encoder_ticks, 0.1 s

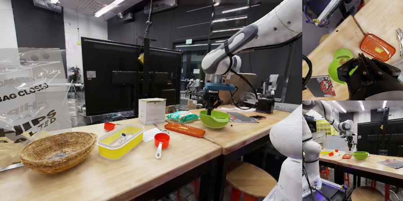R joints -19 -20 -2 -139 1 121 21, 413 -152 121, 3 0 -100, 68 73 2, 7. Camera -25 579 323, 80 -58 -18, -58 -81 3
1832,1816,2030,467,2064,3420,2289,7

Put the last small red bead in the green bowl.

1800,1899,2007,558,2054,3394,2325,0
